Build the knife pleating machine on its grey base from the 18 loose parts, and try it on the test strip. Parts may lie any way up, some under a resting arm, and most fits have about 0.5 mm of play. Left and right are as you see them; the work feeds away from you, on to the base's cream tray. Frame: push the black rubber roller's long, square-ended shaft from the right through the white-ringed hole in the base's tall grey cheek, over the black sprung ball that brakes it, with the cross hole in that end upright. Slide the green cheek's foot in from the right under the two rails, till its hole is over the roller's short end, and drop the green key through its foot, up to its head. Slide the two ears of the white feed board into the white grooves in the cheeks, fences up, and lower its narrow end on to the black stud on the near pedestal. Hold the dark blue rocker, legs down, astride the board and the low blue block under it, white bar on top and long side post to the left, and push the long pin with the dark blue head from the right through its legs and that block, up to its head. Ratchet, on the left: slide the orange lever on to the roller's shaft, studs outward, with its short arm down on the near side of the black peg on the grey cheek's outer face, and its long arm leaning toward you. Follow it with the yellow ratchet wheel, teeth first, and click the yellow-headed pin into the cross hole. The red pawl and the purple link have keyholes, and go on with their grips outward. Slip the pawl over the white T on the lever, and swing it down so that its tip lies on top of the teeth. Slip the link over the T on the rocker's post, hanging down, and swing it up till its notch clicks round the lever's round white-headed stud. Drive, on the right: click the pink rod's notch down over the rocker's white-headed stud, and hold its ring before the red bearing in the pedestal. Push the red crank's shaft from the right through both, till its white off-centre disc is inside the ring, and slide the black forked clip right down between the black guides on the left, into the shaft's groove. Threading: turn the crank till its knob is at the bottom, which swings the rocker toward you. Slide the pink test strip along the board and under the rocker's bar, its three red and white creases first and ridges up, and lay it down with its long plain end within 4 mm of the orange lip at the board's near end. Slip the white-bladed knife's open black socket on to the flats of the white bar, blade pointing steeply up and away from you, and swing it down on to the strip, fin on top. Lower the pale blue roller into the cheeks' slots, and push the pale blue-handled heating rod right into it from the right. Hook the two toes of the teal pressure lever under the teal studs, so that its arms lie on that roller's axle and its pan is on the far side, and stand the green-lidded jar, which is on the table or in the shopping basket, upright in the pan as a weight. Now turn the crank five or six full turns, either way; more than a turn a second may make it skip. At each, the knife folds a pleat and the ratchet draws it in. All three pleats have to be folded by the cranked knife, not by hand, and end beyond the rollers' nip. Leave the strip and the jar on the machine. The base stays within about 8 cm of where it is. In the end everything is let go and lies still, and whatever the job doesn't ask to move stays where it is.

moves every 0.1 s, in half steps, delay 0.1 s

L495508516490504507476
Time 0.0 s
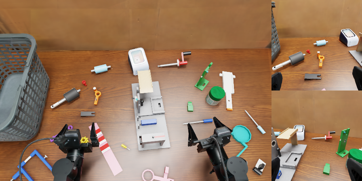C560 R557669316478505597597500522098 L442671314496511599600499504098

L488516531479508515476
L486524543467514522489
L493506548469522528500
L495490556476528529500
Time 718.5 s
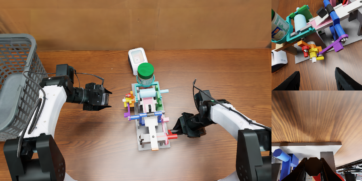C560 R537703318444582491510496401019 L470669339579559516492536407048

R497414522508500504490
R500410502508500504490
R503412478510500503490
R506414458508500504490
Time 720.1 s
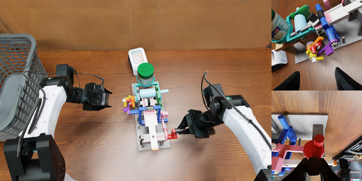C560 R538683310444582494510499401019 L470669339579559516492536407048

R501496486
R501496486
R501496488
R502496494
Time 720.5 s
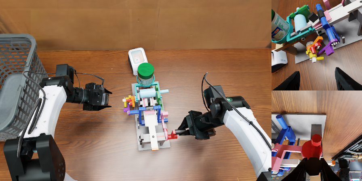C560 R538683308443582493510499401019 L470669339579559516492536407048

R500496500
R500496502
R500496502
R498496502
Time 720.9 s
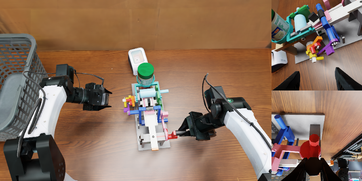C560 R538683308443582493511499401019 L470669339579559516492536407048

R498496502
R498496502
R498496502
R498496502
R500496502
R498496502
R501504476
R503512450
R505530436
R505546442
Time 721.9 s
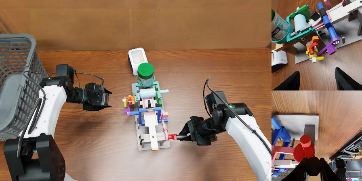C560 R539685302442582495510501401019 L470669339579559516492536407048

R504562454
R504578462492500498490
R501586480490500499490
R498588498490500499490
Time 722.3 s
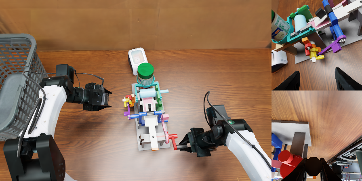C560 R540695296442581496511503401019 L470669339579559516492536407048

R495580522490500499490
R494570538492500498490
R491554555494500496490
R492538567494500496490
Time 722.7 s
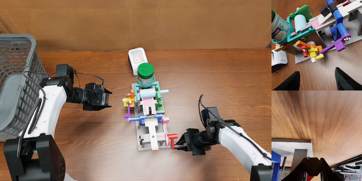C560 R539706302441581495511502401019 L470669339579559516492536407048

R492516575494500496490
R492500583
R490476581
R490458575
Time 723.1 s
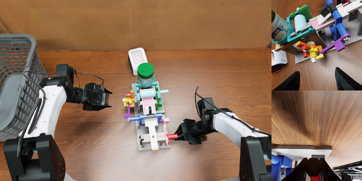C560 R538707313441580493510499401019 L470669339579559516492536407048

R491438561
R494428540
R499432510
R500430496
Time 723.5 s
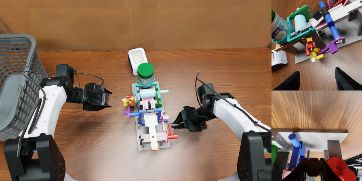C560 R537695321441580493510499401019 L470669339579559516492536407048

R503434474
R504442460
R505462446
R507476438
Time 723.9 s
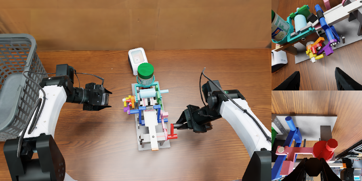C560 R538684313441580493511499401019 L470669339579559516492536407048

R508498431
R508512427
R506532434
R507548442
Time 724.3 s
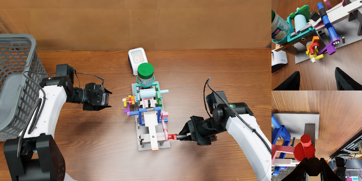C560 R539684302441581494511501401018 L470669339579559516492536407048

R506564454
R506582460492500494490
R503590478490500495490
R500590498492500494490
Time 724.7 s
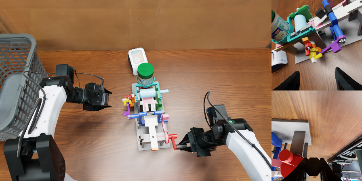C560 R539694296441580496511503401018 L470669339579559516492536407048

R500564502492500494490
R499550516492500494490
R499546524494500494490
R498550530494500494490
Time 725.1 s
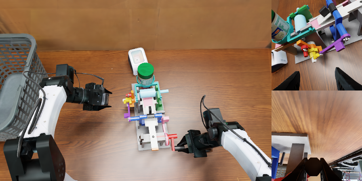C560 R539703299440580495511502401018 L470669339579559516492536407048

R499534522496500494490
R499522520494502494490
R499516522494500492490
R499516526494500492490
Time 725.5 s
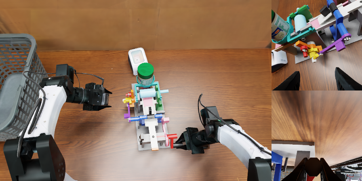C560 R539706302440580495511502401018 L470669339579559516492536407048

R500514528496500492490
R498512530498500494490
R498512530498500494490
R496510530500500494490
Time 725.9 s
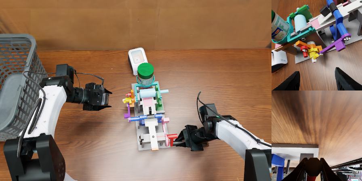C560 R539707304440580493511500401018 L470669339579559516492536407048

R496508530500500494490
R497508524500502494490
R497506520500502494490
R497506518500500494490
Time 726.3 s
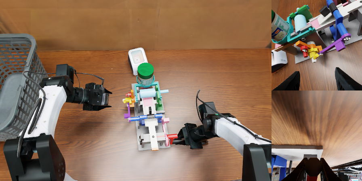C560 R539707306441580493511500401018 L470669339579559516492536407048

R497506516500500494490
R497506518500500494490
R499506516500500494490
R499506512
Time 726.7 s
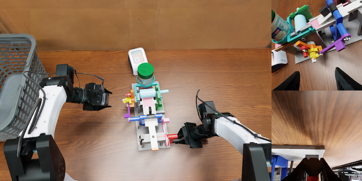C560 R538707307441580494511500401018 L470669339579559516492536407048

R498504504
R500504500
R500504498
R500504498
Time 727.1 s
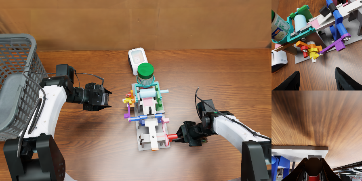C560 R538708308442581494510500401019 L470669339579559516492536407048

hold
hold
R502502498
R500502498
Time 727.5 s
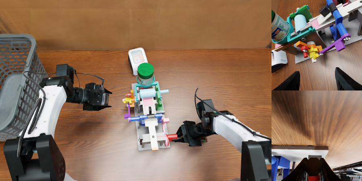C560 R538708308442581494510500401019 L470669339579559516492536407048

hold
R500502498
R502502498
hold
R500502498500500500528
R500502498500500500528
R500500498500500500518
hold
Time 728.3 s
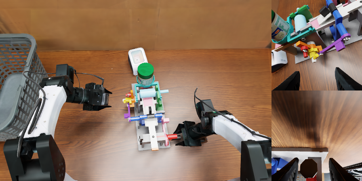C560 R538708308444582493511500401045 L470669339579559516492536407048

hold
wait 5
R528490500
R556482505
R549482511
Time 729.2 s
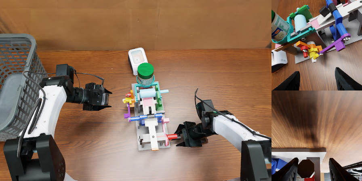C560 R542708306443582491509495401045 L470669339579559516492536407048

R547470525512496501500
R553458519508494502500
R565448521510496499500
R568444526514494499500
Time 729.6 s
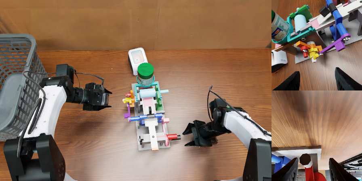C560 R550701307442581491507494400045 L470669339579559516492536407048

R547462522514492497500
R529482518514490497500
R515494509510492497500
R512496507506496498500
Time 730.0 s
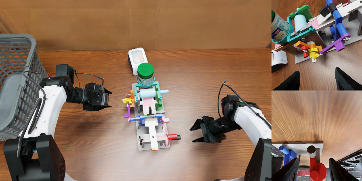C560 R554697309441581493509498400045 L470669339579559516492536407048

R512496507
R512496507
R510496505
R506498504
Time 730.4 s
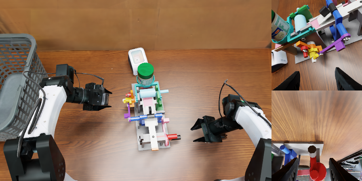C560 R555697310442581494510500400045 L470669339579559516492536407048

hold
hold
hold
hold
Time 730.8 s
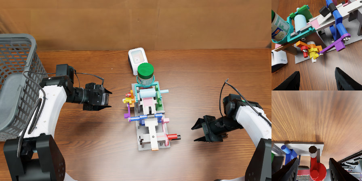C560 R556697310442582494510500401045 L470669339579559516492536407048

hold
hold
hold
hold
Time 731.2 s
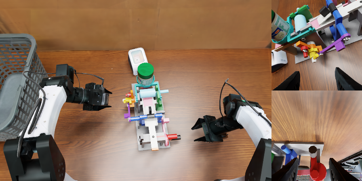C560 R556697310442582494510500401045 L470669339579559516492536407048

hold
hold
hold
hold
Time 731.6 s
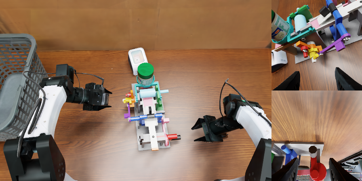C560 R556697310442582494510500401045 L470669339579559516492536407048

hold
hold
hold
hold
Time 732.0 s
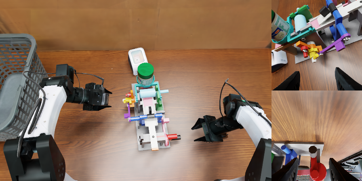C560 R556697310442582494510500401045 L470669339579559516492536407048

done
